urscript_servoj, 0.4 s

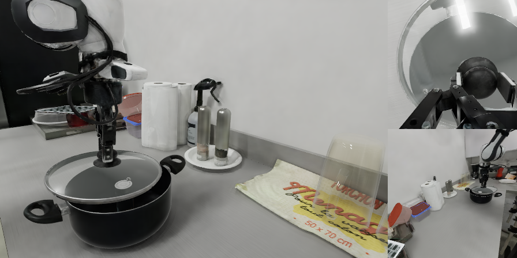R joints 11 9 -27 -136 5 142 -4, 467 -138 185, -7 2 -100, 27 96 -1, 46. Camera 281 -612 397, 67 68 -30, 72 -69 2
servoj([0.1934, 0.1607, -0.4749, -2.3799, 0.0910, 2.4722, -0.0666])
rq_move(114)

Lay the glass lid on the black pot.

servoj([0.1827, 0.2371, -0.4565, -2.3508, 0.1510, 2.5233, -0.1051])
rq_move(237)
